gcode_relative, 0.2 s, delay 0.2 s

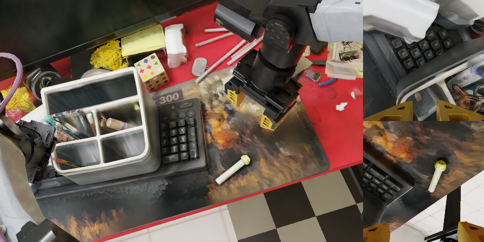R 230 0 150, 1 38 -93, -81 -54 -23, 47. L 278 383 158, 44 18 -88, 77 -57 27, 13. Camera -110 45 735, 53 11 -84, -21 -94 -26

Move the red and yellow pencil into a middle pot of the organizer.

T1 G91 G1 X-1.6 Y0.0 Z-17.9 A0.2 B3.3 C-2.1 S45.1
T2 G91 G1 X0.0 Y0.1 Z0.3 A0.0 B0.0 C0.0 S13.6
